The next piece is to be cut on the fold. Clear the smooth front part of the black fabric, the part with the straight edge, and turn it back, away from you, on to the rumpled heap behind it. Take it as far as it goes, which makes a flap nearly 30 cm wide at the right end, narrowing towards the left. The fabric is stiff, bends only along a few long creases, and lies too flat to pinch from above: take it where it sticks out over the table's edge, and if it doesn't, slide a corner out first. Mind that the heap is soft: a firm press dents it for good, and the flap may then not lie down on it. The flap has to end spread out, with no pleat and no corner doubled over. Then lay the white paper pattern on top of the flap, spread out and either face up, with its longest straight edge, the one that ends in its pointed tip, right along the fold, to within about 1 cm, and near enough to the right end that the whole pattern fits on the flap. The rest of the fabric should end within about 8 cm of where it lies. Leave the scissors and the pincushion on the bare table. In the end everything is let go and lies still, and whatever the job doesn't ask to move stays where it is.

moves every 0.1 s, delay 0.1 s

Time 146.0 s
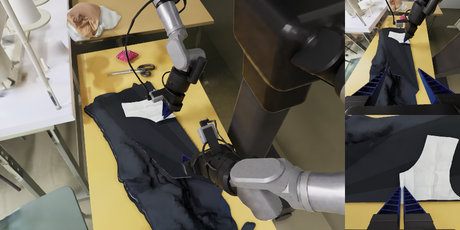C550 R488719427462590479452500588009e493610487 L515676362466558574591500542090e586588295

R502500502500502500493
R502500501
hold
hold
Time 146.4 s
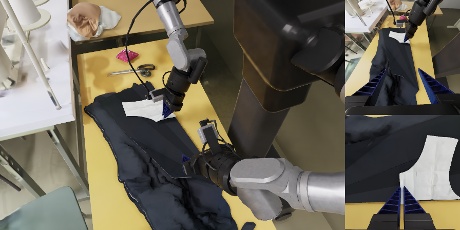C550 R488719428461590479454500589009e493610487 L515676362466558574591500542090e586588295

hold
R501499499500501500514
R501499500500500500514
R501500499500500500511
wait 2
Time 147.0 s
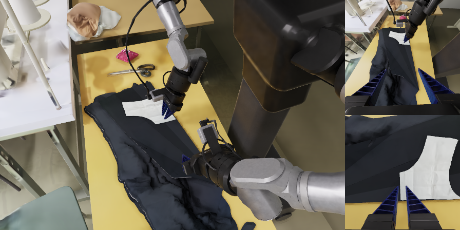C550 R488718428461590479454500589021e493610487 L515676362466558574591500542090e586588295

hold
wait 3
R500490501
R501479502
R497470507
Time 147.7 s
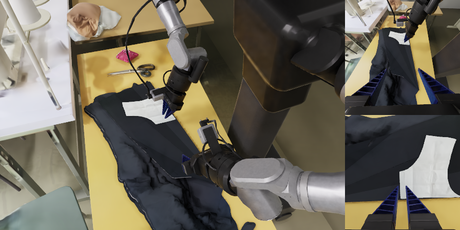C550 R488716429461590480455500589021e493608488 L515676362466558574591500542090e586588295

R496467513
R494466523500499500509
R494465528499499500509e513467538
R493466531499500500511e518466540
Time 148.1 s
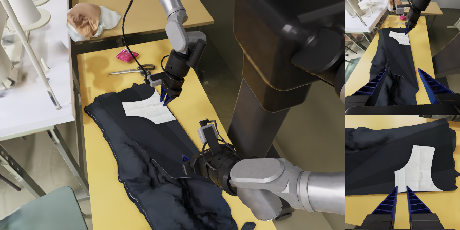C550 R486701438461590480454500589029e495595499 L515676362466558574591500542090e586588295

R493466530499500500507
R494471525500499501508
R495476521500499501505
R498487510
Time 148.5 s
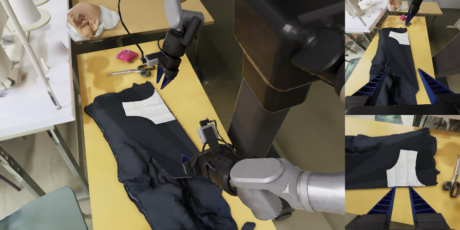C550 R483690449461590480454500589040e502584511 L515676362466558574591500542090e586588295

R499496502
R502499498
hold
hold
